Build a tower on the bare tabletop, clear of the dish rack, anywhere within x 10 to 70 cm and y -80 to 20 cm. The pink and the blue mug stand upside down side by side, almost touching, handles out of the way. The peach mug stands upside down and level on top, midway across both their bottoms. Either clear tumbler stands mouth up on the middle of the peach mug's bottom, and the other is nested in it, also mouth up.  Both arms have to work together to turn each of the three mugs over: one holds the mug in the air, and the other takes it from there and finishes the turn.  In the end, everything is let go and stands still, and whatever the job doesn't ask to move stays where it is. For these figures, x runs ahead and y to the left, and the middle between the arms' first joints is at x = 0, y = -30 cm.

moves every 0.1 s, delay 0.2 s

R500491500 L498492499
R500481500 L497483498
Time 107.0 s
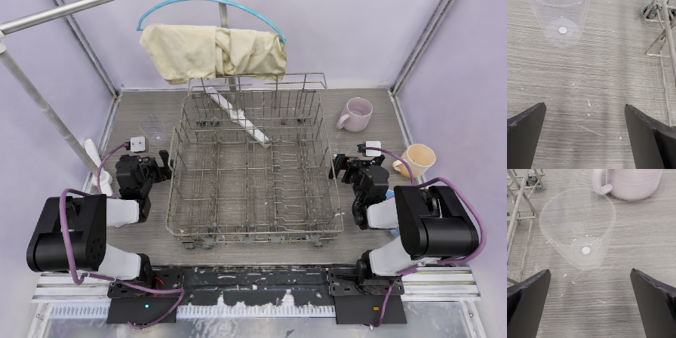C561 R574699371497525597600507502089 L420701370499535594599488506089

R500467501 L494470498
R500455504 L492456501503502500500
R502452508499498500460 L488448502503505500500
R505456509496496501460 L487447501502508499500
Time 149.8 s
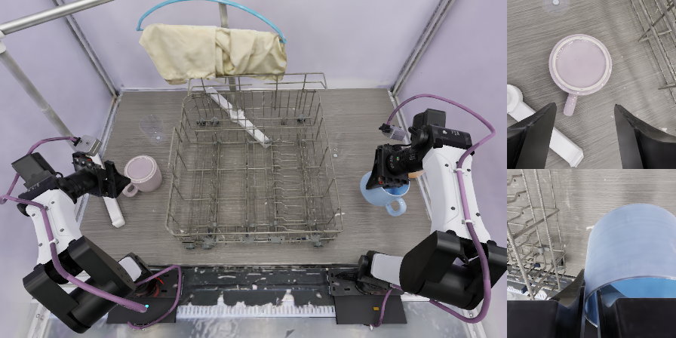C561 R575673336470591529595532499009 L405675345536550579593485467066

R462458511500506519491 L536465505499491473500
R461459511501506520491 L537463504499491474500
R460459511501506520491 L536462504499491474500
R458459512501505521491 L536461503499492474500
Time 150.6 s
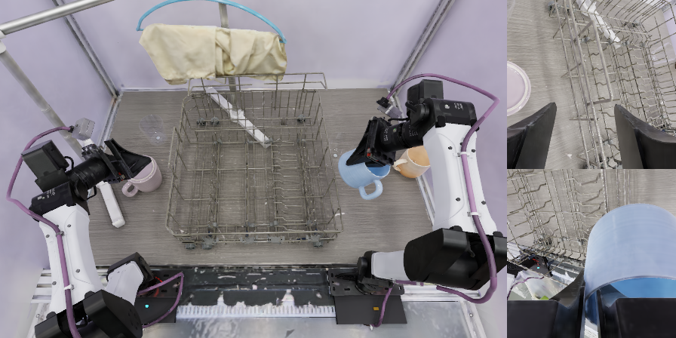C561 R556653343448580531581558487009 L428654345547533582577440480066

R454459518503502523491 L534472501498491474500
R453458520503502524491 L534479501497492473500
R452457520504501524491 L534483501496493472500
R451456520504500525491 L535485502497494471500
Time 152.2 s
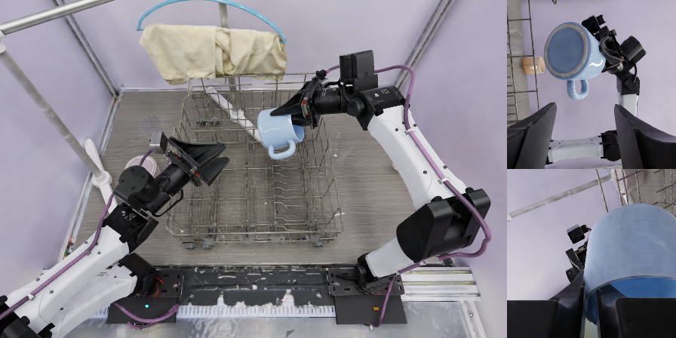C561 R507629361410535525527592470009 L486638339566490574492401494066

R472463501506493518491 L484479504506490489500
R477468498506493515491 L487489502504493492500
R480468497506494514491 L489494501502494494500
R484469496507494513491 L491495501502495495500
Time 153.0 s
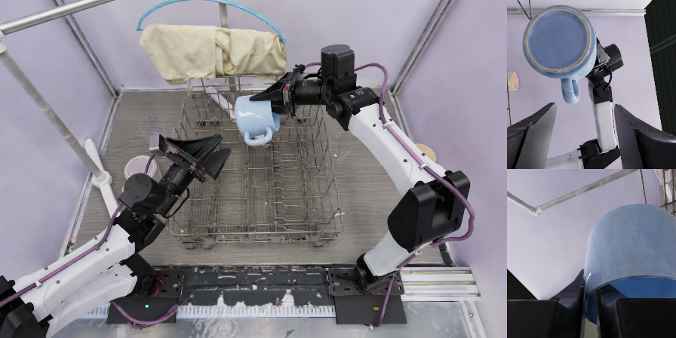C561 R497623366405521522513593466009 L482631341556477580480403486066

R488471493509495510491 L502502499
R488472493509495510491 L502503499
R491474493509496509491 L502502499
R494475492509496508491 L502502499
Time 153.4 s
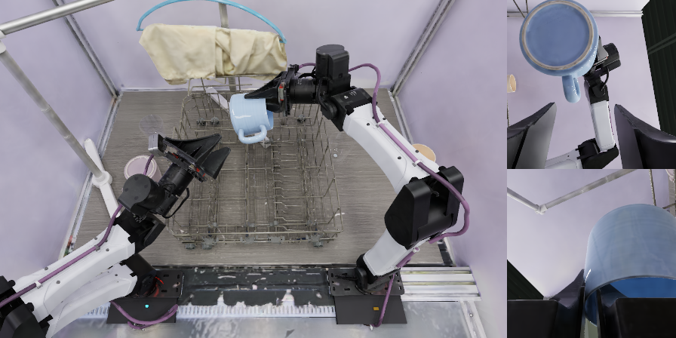C561 R494622366404517520509593464009 L482630341555476580479403486066

R496476491510496507491 L502502500
R497477490510496506491 L501502500
R497478490510496506491 L501502500
R497478490509496506491 L501502500
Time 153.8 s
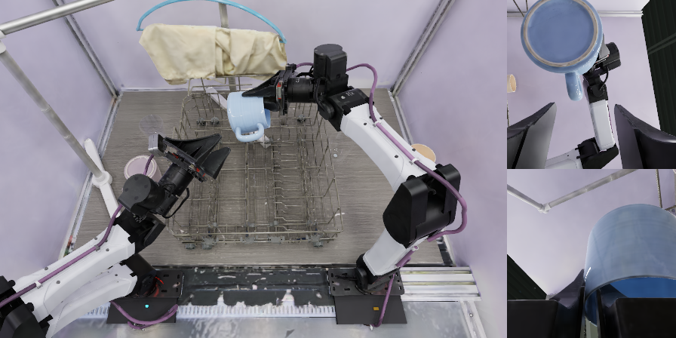C561 R493621367403515520507593464009 L482630341555476580479403486066

R497479491509497505491 L501502500
R498482493508498505491 L501502500
R500485495507499504491 L501502500
R501487497506500503491
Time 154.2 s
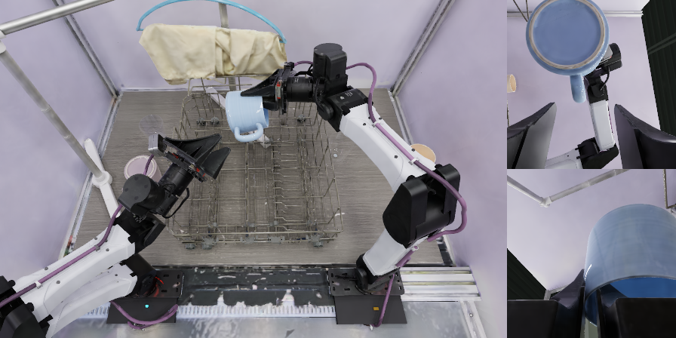C561 R492619366402512517506594467009 L482630341555476580479403486066

R502491498504501501491
R502494498
R502496499
R502497499
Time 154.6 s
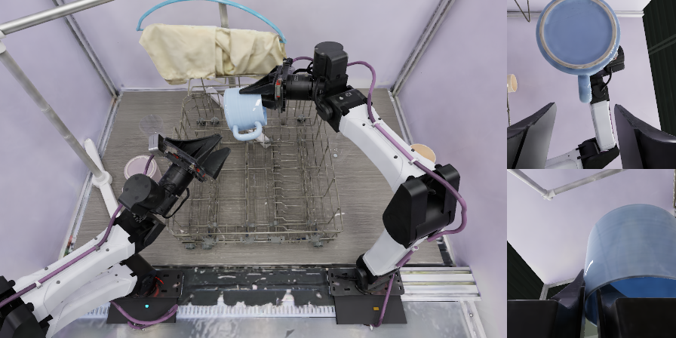C561 R492616365402509517504596471009 L482631341555477580480403486066

hold
R500502502
R500503503
R500503503
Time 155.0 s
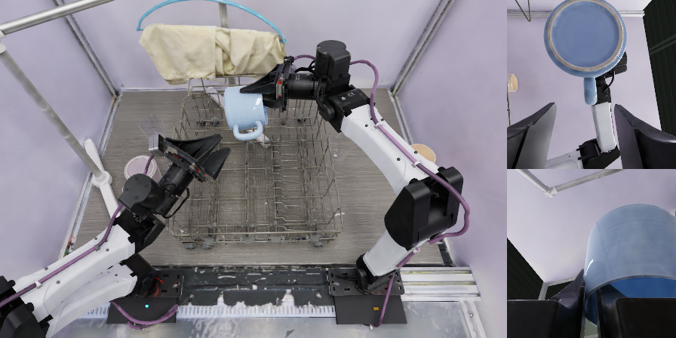C561 R492615364402508517503596473009 L482631341555477580480403486066

R500503503
R500503503
R500502502
R500501502
hold
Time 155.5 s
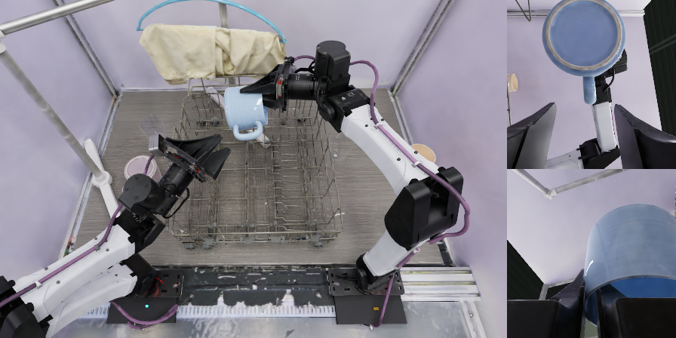C561 R492615364402509518504596472009 L482631341556477580480403486066

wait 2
L506497503498502500500
L511494505496503500500
L517491509494505500500
L520484510494506498500
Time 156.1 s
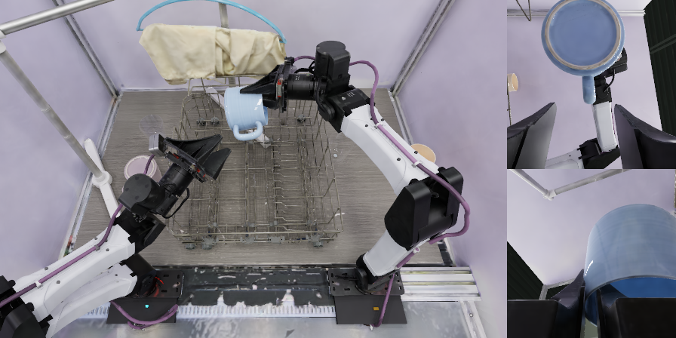C561 R492616364402509518504596472009 L482631341556478580481403487066

L521479511496506497500
L521480511497505497500
L521483511497504498500
L520483511498503497500
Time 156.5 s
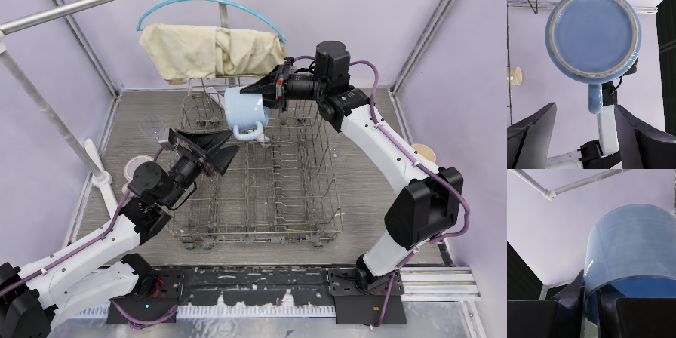C561 R492616364402509518504596472009 L489631345561485578483402494066

L514483508499502497500
L512483508499502497500
L511483507500501496500
L511482507500501496500
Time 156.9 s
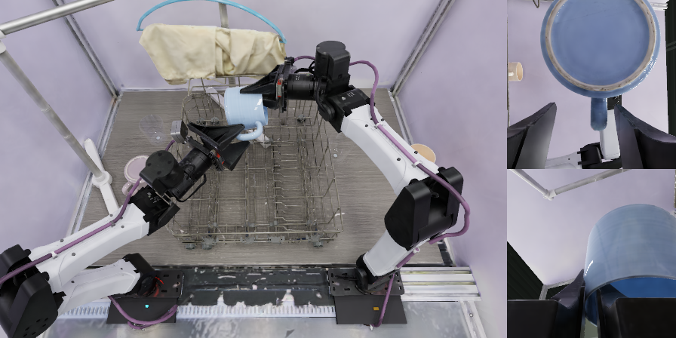C561 R492615364402509518504596472009 L494631347563488577485401497066

L510484506500501496500
L508483507500501496500
L507481507501501496500
L508481507501501496500
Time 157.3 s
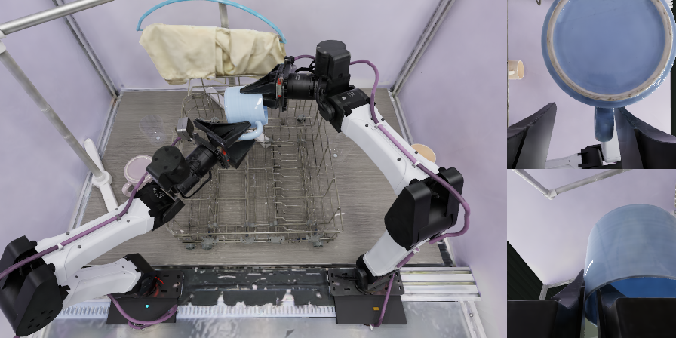C561 R492615364402509518504596472009 L497631349564489576485401499066

L508483506500501496500
L506484504500501496500
L504484503501500496500
L502485502501500496500
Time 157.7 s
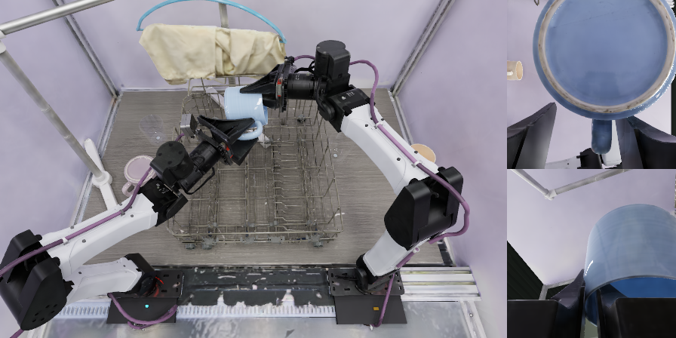C561 R492615365402509518504596472009 L499630350565490576485401499066

L502485502501500496500
L501485502501500496460
L501485502501500496460
L501486502501500496460
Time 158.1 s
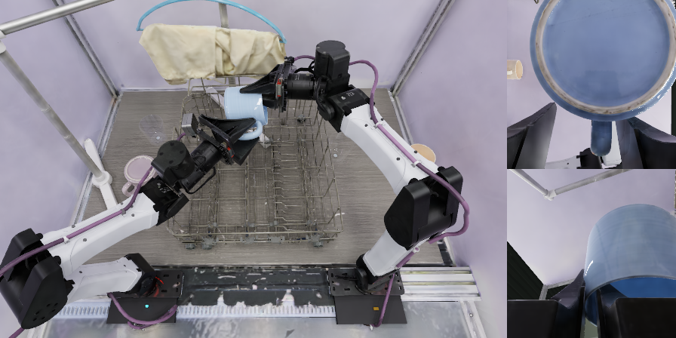C561 R492615365402509518504596472009 L500630350565490575485401499060

L501493502500500498472
L500498501499500499477
L500501501499500500485
L500501500499500500485
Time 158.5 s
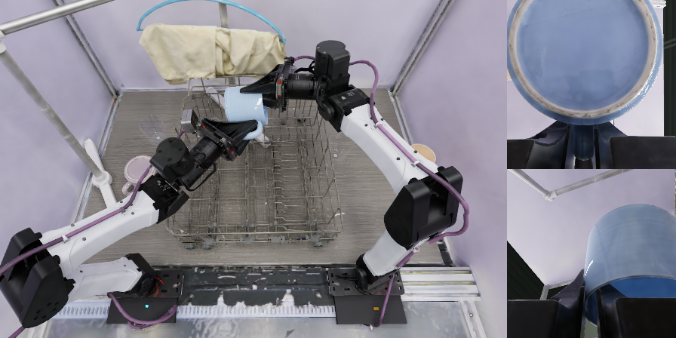C561 R492616365402509518504596471009 L500626351565486575482402498015

L500500501499500500485
hold
hold
hold
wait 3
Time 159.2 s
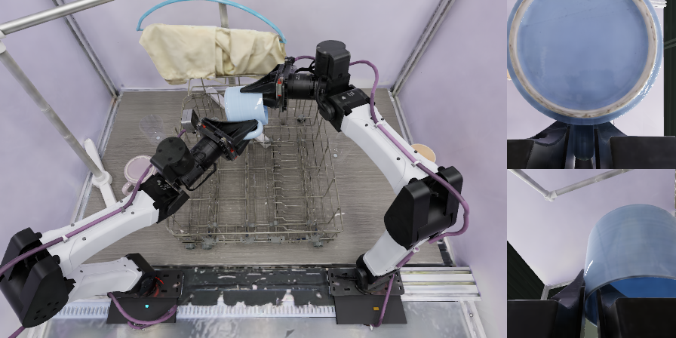C561 R492615365402509518503596471009 L500626351565487575482402498015

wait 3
R499500499501499500536
R499500499501499500536
R499500499501499500531
R499505498 L498493499504499498490
R499506498496499499500 L498493499504499499490
R499506498496499499500 L498493499504499499490
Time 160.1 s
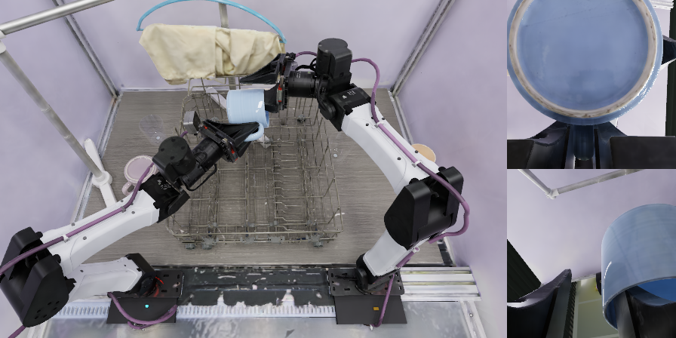C561 R493614365402507519503597476044 L501628351566490575483401502015

R499506498496499499500 L498493499504499499490
R508504499496502500500 L498493499504499499490
R517502500497504500500 L498493500504499499490
R530499501497508500500 L498493500503499498490
R542496501499511500500 L498493499503499498490
R552495503502513498500 L489496498503498502490
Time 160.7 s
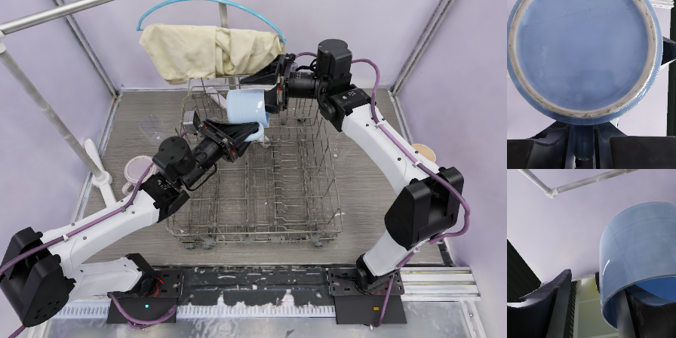C561 R493614365402508518503597475044 L501628351566490575484401501015

R554499503504513496500 L480501498503497506490
R552512502507509489500 L468507495503496512490
R550524503510507484500 L459514493502496517490
R547535504511504479500 L455519490502496520490
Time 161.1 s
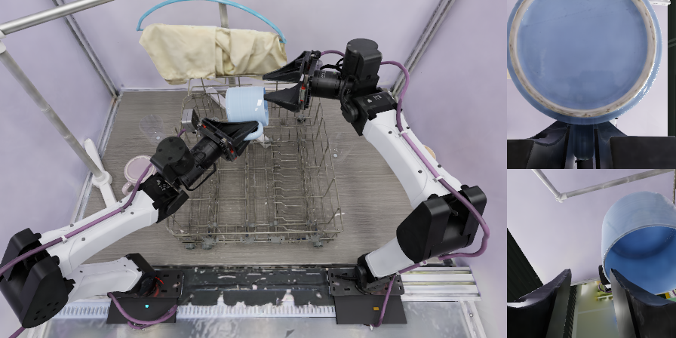C561 R507610364404507527501598479045 L499627351565488575485401497015

R546539504512503477500 L457520486503498522490
R545541502512502476500 L460524485502499523490
R545546503511501476500 L461529485501499524490
R545552503510501476500 L461531486501499524490
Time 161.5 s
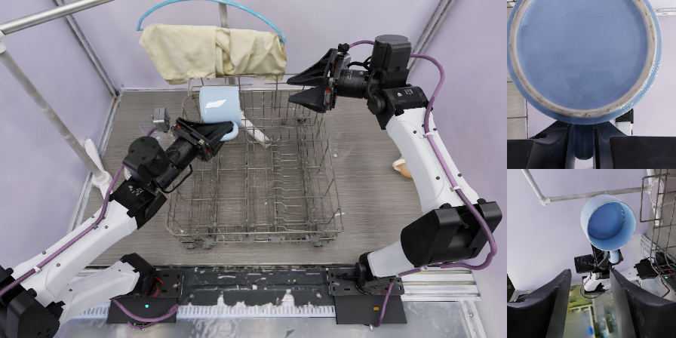C561 R520613364407516533515599494045 L484628351559494581502400492015

R546553503509500475500 L462532485501498523490
R546553501509499475500 L462531486501498523490
R547550501509498474500 L462529485501497523490
R547550500509497473500 L462528486501497523490
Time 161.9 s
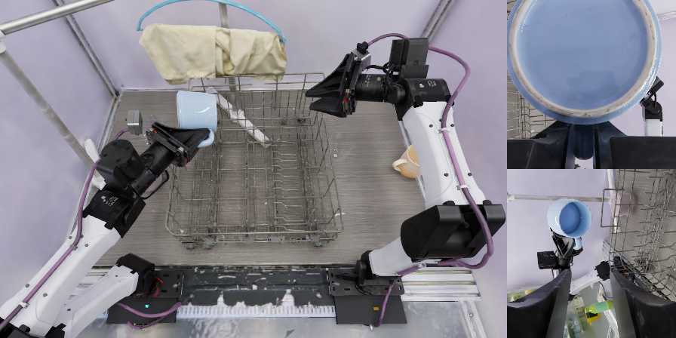C561 R533623365412530537537592511045 L468633349551503586525404488015

R548550499508496473500 L462528486500496523490
R549550497507495473500 L463529486500496524490
R550550495506494472500 L464529486499496524490
R550549494505493472500 L464530485498496524490
